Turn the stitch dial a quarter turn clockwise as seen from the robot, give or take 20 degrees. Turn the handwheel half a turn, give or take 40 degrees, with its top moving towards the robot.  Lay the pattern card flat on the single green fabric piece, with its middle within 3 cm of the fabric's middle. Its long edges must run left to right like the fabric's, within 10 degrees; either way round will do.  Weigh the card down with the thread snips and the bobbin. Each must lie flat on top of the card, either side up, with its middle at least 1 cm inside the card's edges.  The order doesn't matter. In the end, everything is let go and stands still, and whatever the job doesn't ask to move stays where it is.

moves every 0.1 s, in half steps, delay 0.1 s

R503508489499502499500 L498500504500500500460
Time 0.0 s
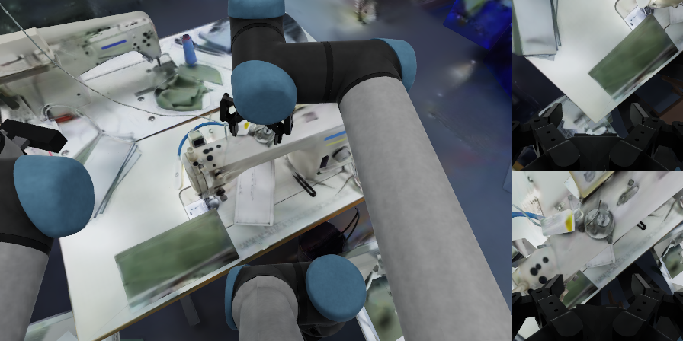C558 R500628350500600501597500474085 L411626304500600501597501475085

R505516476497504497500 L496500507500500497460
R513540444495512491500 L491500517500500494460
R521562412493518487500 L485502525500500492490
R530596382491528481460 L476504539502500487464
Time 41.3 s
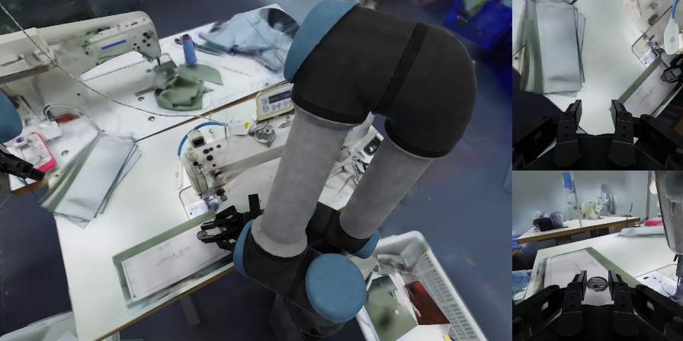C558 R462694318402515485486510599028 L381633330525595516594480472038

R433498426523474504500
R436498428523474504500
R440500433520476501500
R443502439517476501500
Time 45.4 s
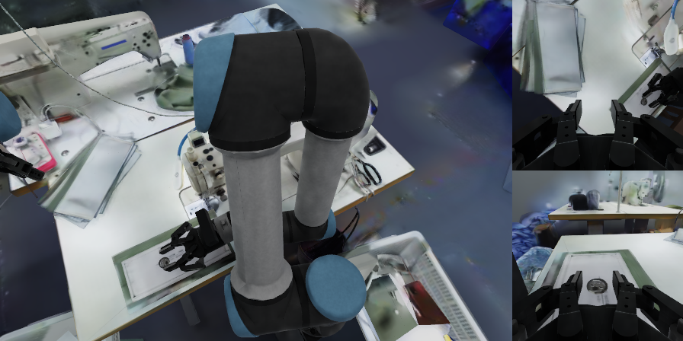C558 R439697303411526462460500592039 L381633330525595516594480473038

R552492482503492506540
R570494470502490511540
R586484478502490517539
R595474488501492521525
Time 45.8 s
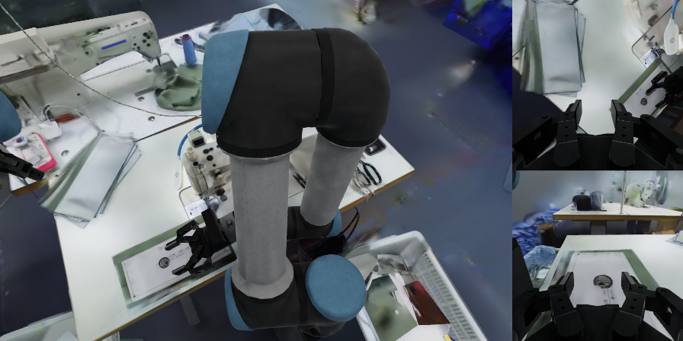C558 R446697302412525459457498590074 L381633330525595516594480473038

R612468524499498517511
R628464558498504513506
R646474589496512501500
R660482607495516491500
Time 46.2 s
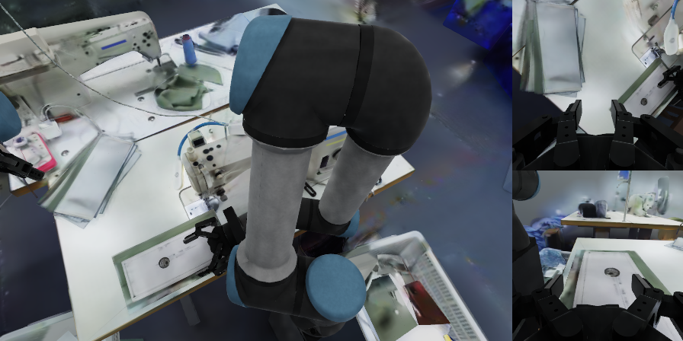C558 R460693306411519459457495590085 L381633330525595516594480473038

R675492608491520481500
R685496604490522474500
R696498587487524471500
R705498574484526468500
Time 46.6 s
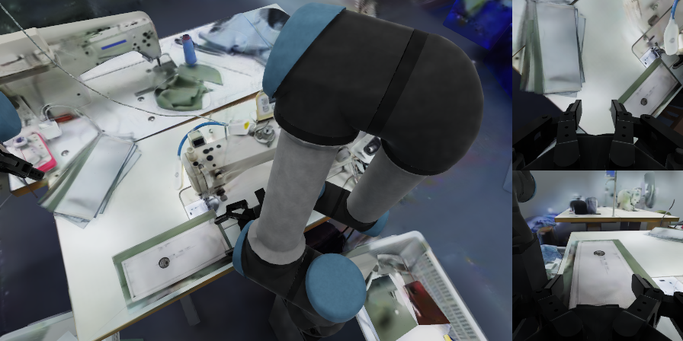C558 R480692319409525466465501594085 L381633330525595516594480473038

R712494551481528468500
R717490533478528468500
R717482519473532471500
R719476509468536472500
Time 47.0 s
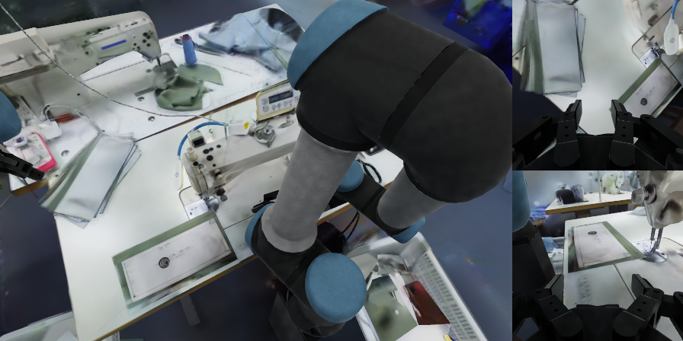C558 R506692326410535474477512596085 L381633330525595516594480473038

R716466512461542476500
R713456517455548481500
R704446537449556490500
R699438555445562497500
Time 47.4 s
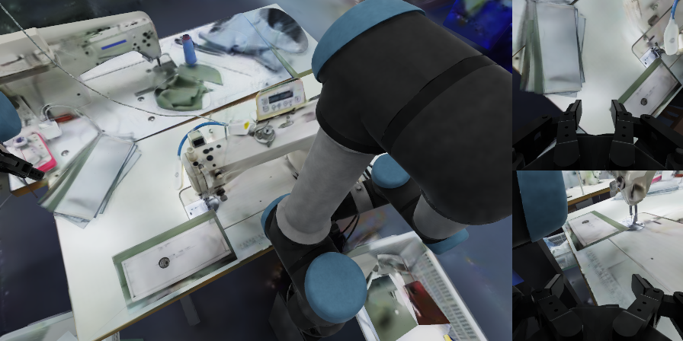C558 R532688328410540484496529596085 L381633330525595516594480473038

R684434583443568507500
R673432606442570514500
R660434630441568522500
R648436647441566528500
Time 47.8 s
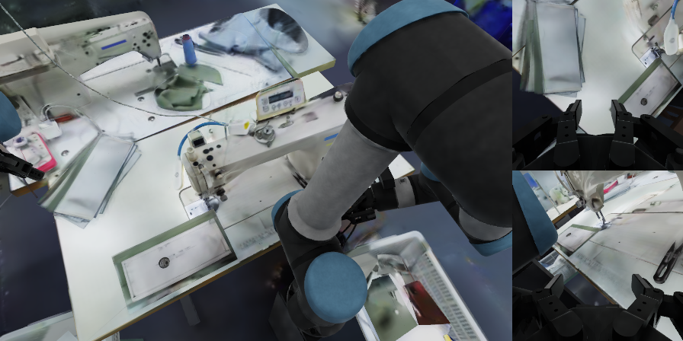C558 R554680338407536501520551584085 L381633330525595516594480473038

R643440656444560531500
R642444661445554532500
R641450663449544531500
R640454665452536531500
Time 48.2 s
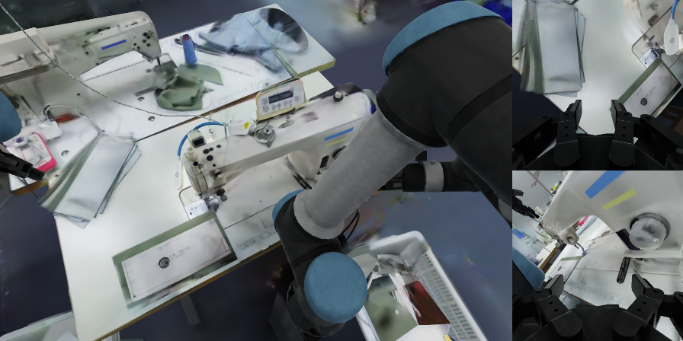C558 R571672357405527517531571563085 L381633330525595516594480473038

R637458667458524528500
R634462670461512526500
R623468675468494522500
R613472682475480518500
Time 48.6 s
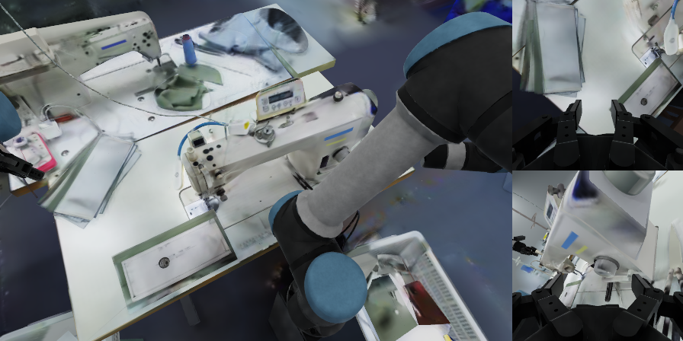C558 R588667376404520522528584547085 L381633330525595516594480473038

R583476685475460515500
R554478687473444515500
R511478670456430514500
R474478650440418515500
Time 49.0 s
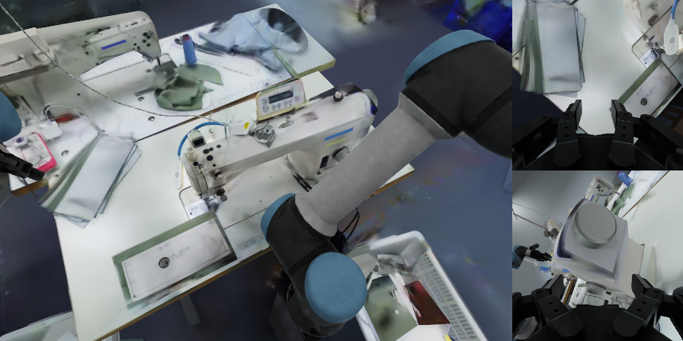C558 R599663398401515504515590541085 L381633330525595516594480473038

R447476613429418512500
R431476581422418507500
R435480550433432502500
R445484529445446499500
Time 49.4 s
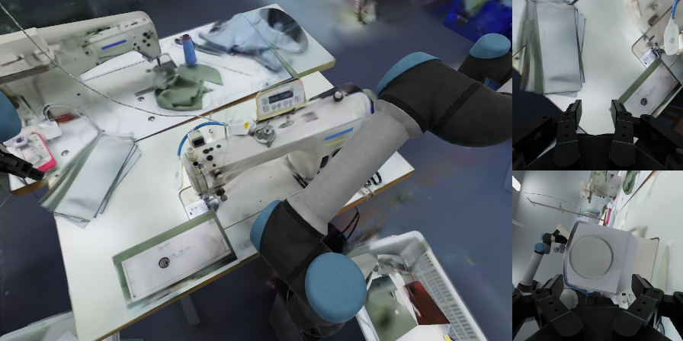C558 R594660411406506468501599516085 L381633330525595516594480473038

R461490517463464499500
R476496509477478499500
R486500505487488501500
R490504504493494501500
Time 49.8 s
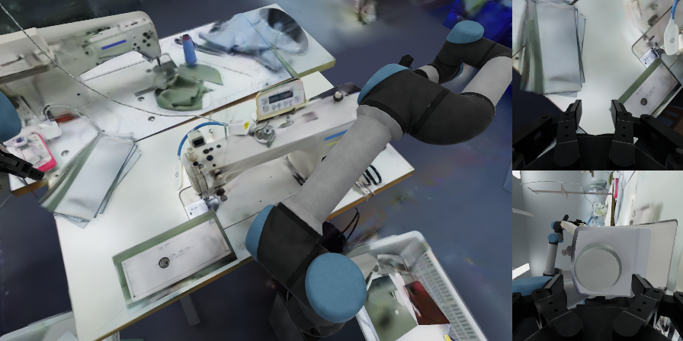C558 R590658413411501454500600502085 L381633330525595516594480473038

R493506501
R494506503
R496506501
R496504501
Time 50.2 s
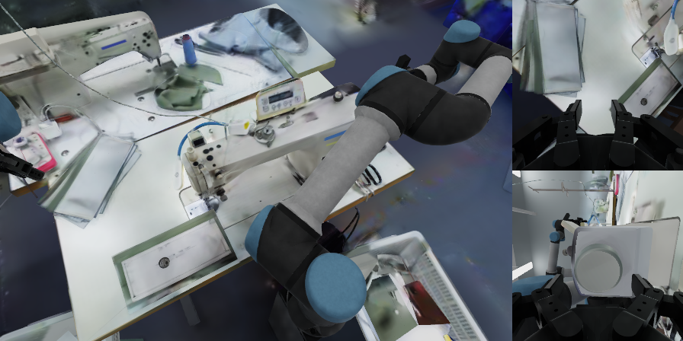C558 R589658413412500453500600500085 L381633330525595516594480473038

hold
hold
hold
hold
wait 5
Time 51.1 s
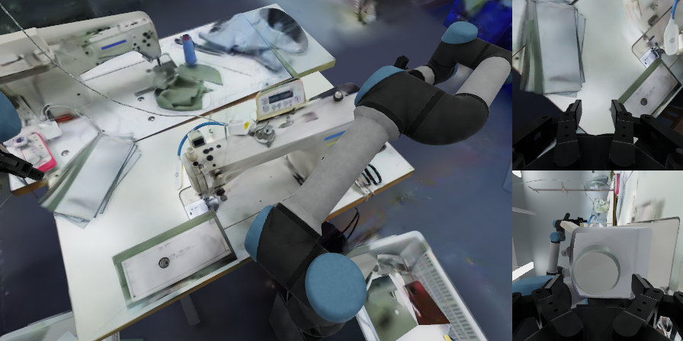C558 R589659414412500453500600500085 L381633330525595516594480473038

hold
R497496497
R492496494
R481496488
R472496482
R464498479
R460498477
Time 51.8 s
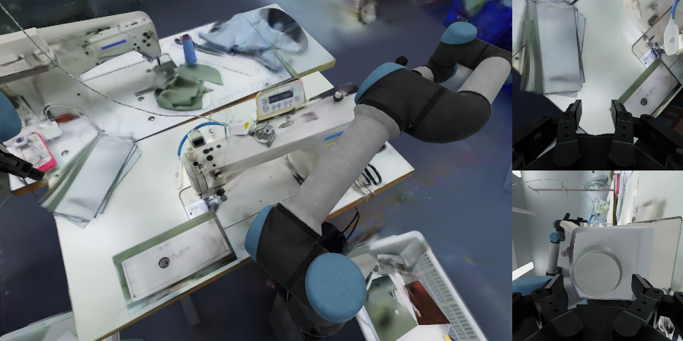C558 R587659412412500453500600500085 L381633330525595516594480473038

R461498479
R464498482
R474498486500500500493
R482500492500500500493
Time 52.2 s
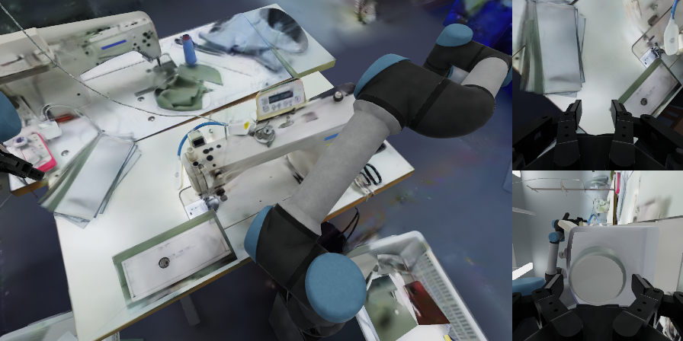C558 R582658409412500453500600500085 L381633330525595516594480473038

R489500497500500500493
R493500498
R494500500
hold
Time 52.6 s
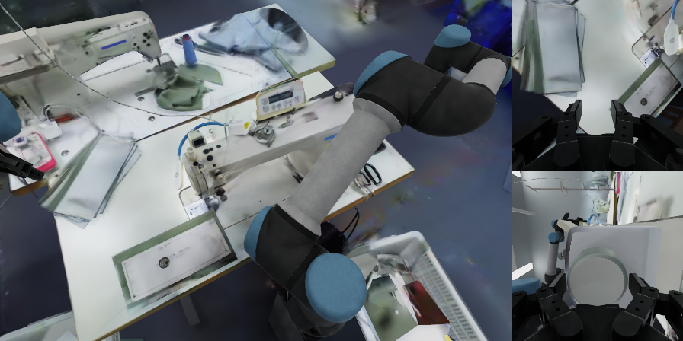C558 R581658409412500453500600500078 L381633330525595516594480473038

hold
hold
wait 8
R503500500500500500493
R503500500500500500493
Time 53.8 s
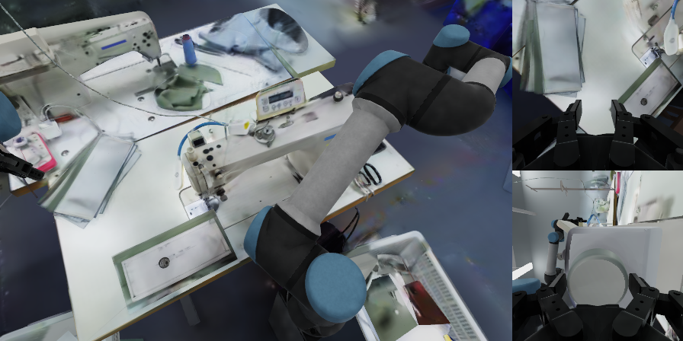C558 R581658409412500453500600500078 L381633330525595516594480473038

R503500500500500500493
hold
hold
hold
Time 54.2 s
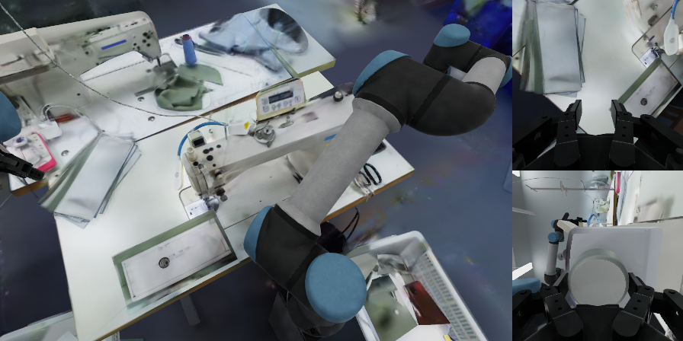C558 R581658409412500453500600500071 L381633330525595516594480473038

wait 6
R493500496510500505500
R492500494519500509500
R492500494547500524500
R493500496571500538500
R494500497597498554500
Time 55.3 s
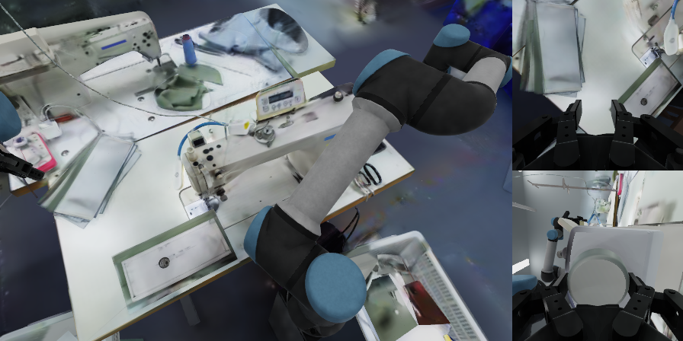C558 R581658409412501453494599512071 L381633330525595516594480473038

R499500499618498565500
R500500500630498572500
R500500500639498576500
R500500500642498579500
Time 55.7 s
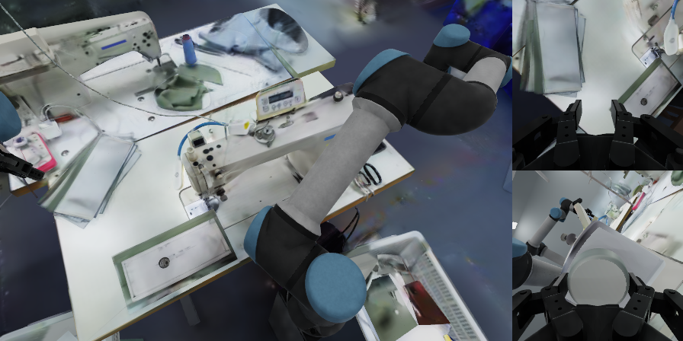C558 R581658409412500453470577557071 L381633330525595516594480473038

R497500500644498579500
R496500498646500580500
R496498498646500580500
R494498497646500580500
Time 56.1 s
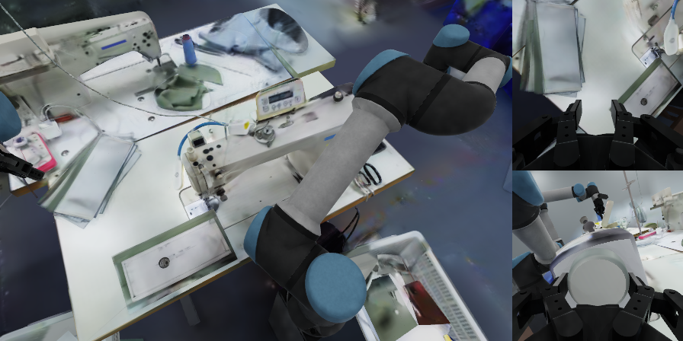C558 R581659409412500453454518587071 L381633330525595516594480473038

R494498497646500580500
R497498497647498579500
R499498499647498579500
R500498497647498579500
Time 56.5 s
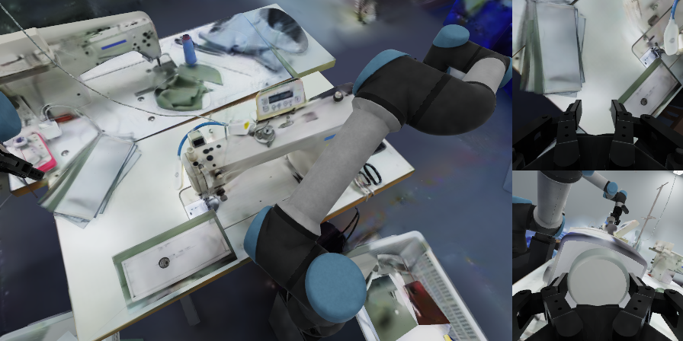C558 R580659409412500453459451577071 L381633330525595516594480473038

R501498499647498579500
R501498499639498576500
R501498499631498570500
R500498497606498557500
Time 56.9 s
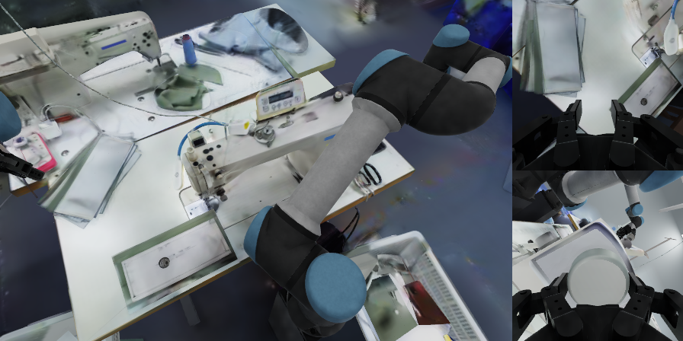C558 R580659409412500453483407532071 L381633330525595516594480473038

R499498496583498545500
R499498496553498530500
R499500496532498517500
R499500496517498509500
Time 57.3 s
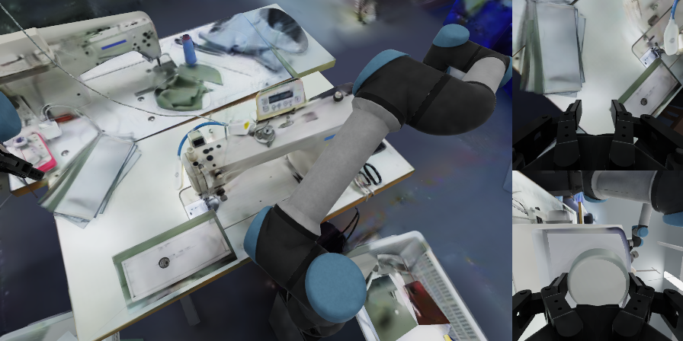C558 R580658409412500453500400500071 L381633330525595516594480473038

R500500497507498504500
R500500500500500500500
R500500500500500500500
R499502501
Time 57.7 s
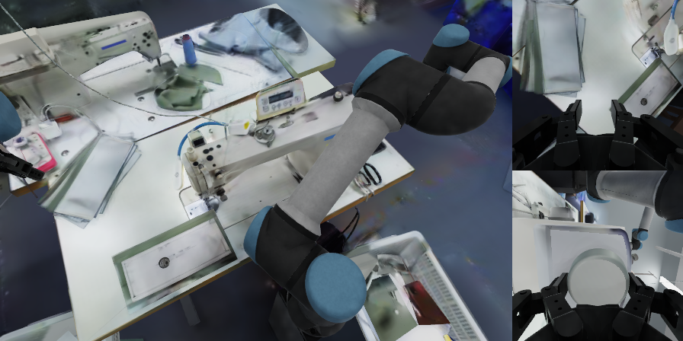C558 R580658409412500453501400497071 L381633330525595516594480473038

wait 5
R499502501500500500514
R499502501500500500514
R499502501500500500514
R499502501500500500514
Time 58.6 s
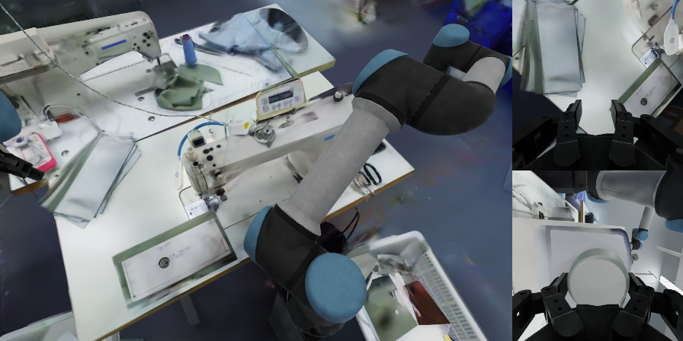C558 R580658409412500453501400497077 L381633330525595516594480473038

R499502501500500500508
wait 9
R510498505
R519498509
R532500511497508500500
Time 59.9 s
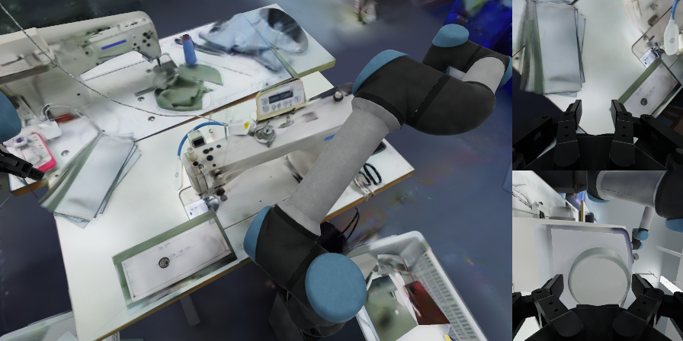C558 R580659410412501453501400497085 L381633330525595516594480473038

R542500513496514498500
R545502502490530498500
R544504492485544495500
R538510470476568495500
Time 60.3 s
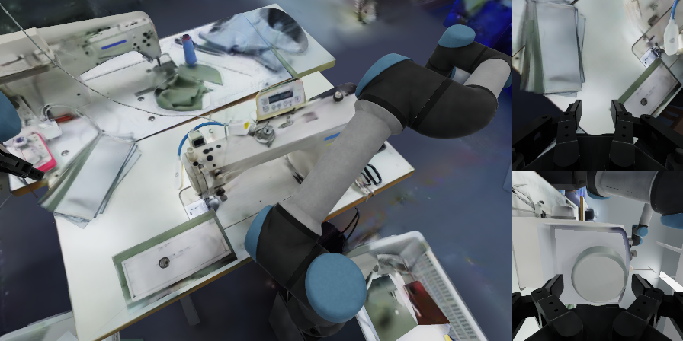C558 R584659411409500458500400499085 L381633330525595516594480473038

R534514452470588495500
R530522423463604496464
R525530400458614499464
R510540370455616504464
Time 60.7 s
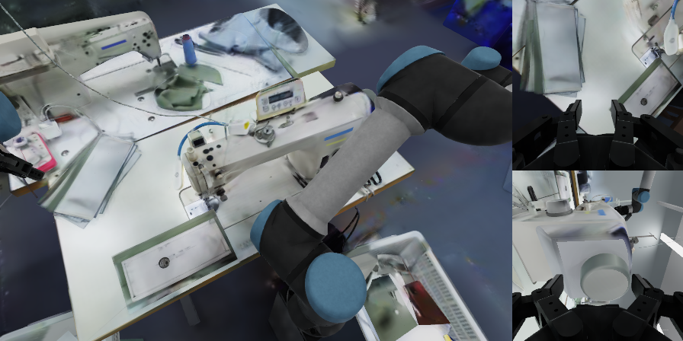C558 R589662405400499495500401512085 L381633330525595516594480473038

R495548348452616510490
R467554336450614517472
R442556332451612521486
R413554348455610528500
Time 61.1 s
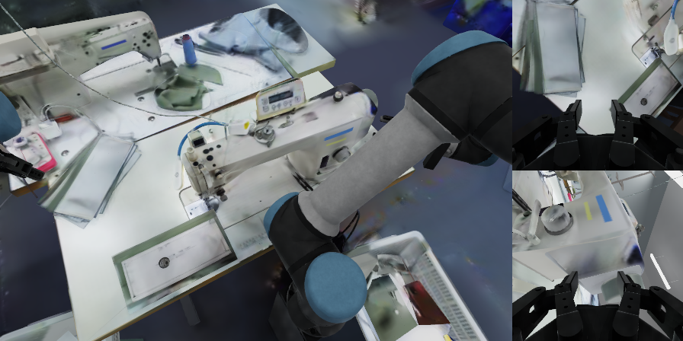C558 R588668387409499542514405529049 L381633330525595516594480473038

R391550366458606531500
R388546397466594531500
R389544423472584529500
R410534450481566523500
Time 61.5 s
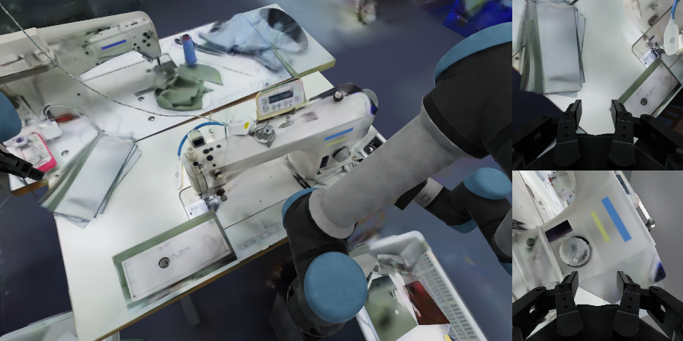C558 R576675371435500576539414533049 L381633330525595516594480473038

R430526469487550518500
R455516484493532510500
R473508492496520507500
R486504497497510503500
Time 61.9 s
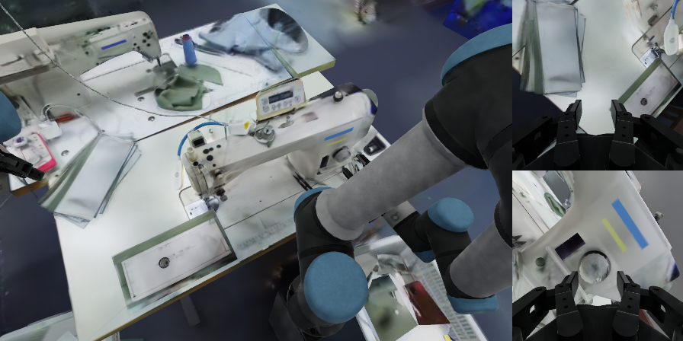C558 R568678368451500587551419529049 L381633330525595516594480473038

R493500498
hold
hold
hold
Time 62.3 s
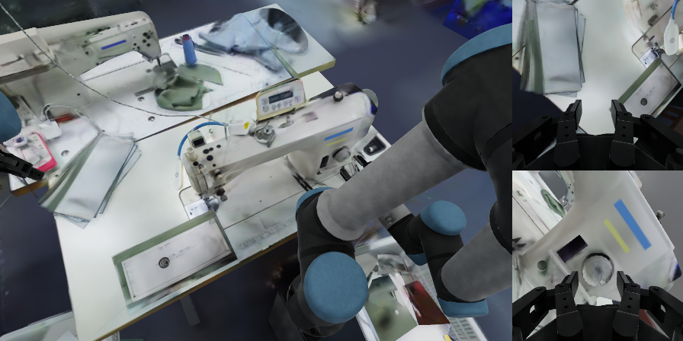C558 R567678367452500588552419528049 L381633330525595516594480473038

hold
hold
hold
hold
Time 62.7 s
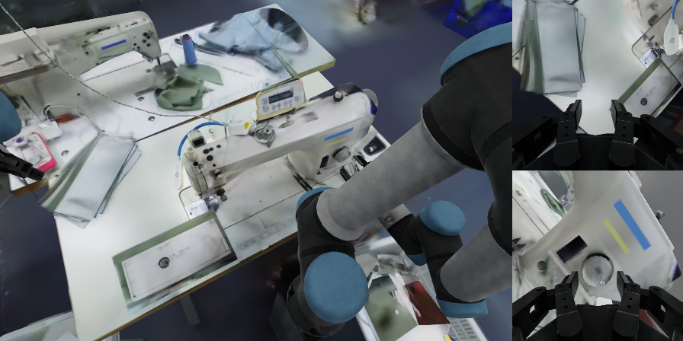C558 R567678367453500588552419528049 L381633330525595516594480473038

hold
R494500505
R488498514
R481498523
R476498533
R475498534
R476500536
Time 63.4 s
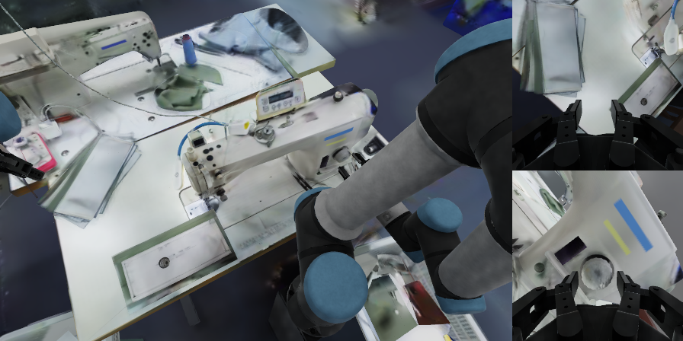C558 R566678370453500588552419528049 L381633330525595516594480473038

R481500526
R487500518
R491500511
R494500505
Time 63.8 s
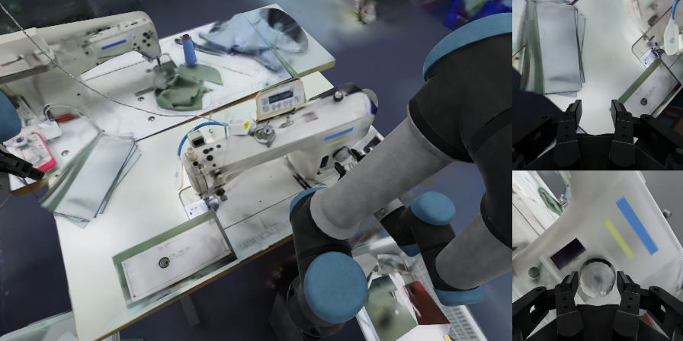C558 R564678373453500588552419528049 L381633330525595516594480473038

R497500503
hold
hold
R499500501500500500494
R500500500500500500494
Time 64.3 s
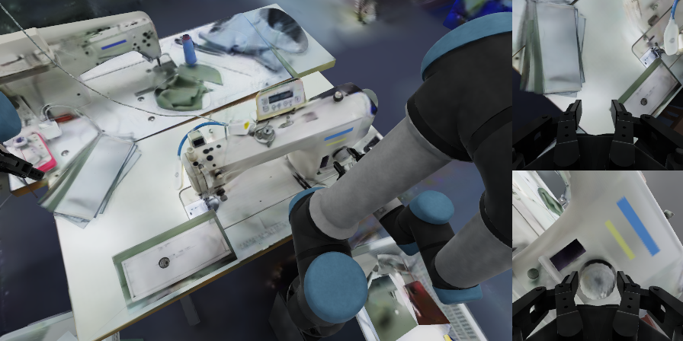C558 R563678373453500588552419528049 L381633330525595516594480473038

R500500500500500500494
hold
hold
hold
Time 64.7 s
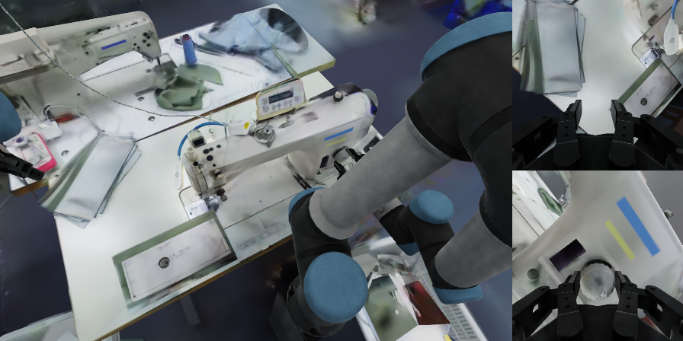C558 R563678373453500588552419528044 L381633330525595516594480473038

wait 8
R500500500492500515500
R500500500485500531500
R501498501477500543500
R500498503473500553500
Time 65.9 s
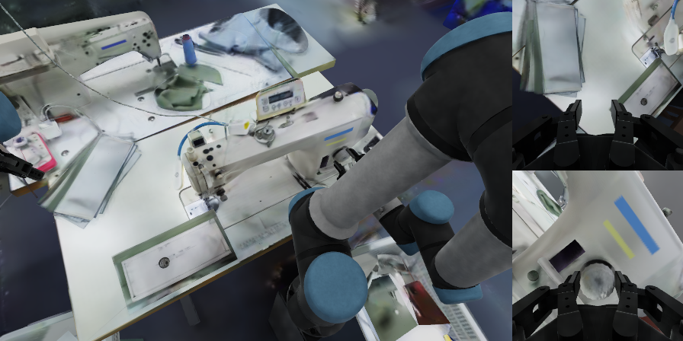C558 R563678373453500588556423530044 L381633330525595516594480473038

R500498503468500557500
R500498503468500560500
R501498501467500561500
R501498501467500561500
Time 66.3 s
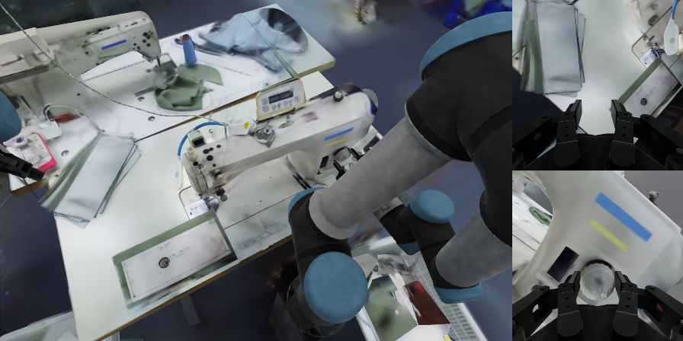C558 R564677374452500588573444540044 L381633330525595516594480473038

R503500500467500561500
R503500500467500561500
R503500500467500561500
R503500503467500561500
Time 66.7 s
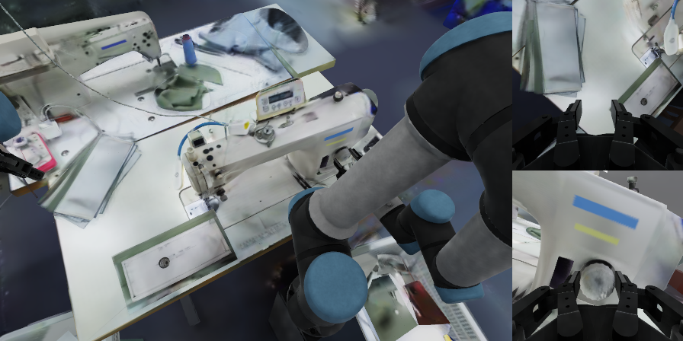C558 R564677374453500588584471545044 L381633330525595516594480473038

R501500504467500561500
R500500506467500561500
R501500504467500561500
R503500503467500561500
